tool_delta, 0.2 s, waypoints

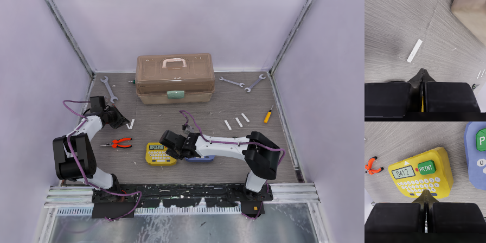R -67 891 345, -28 85 44, 84 44 -32, 0. L -300 896 520, 25 78 57, 75 -53 40, 0. Camera 972, -1 87 50, 100 1 0

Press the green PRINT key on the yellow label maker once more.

R540486508485496474500 L523482517477494492499
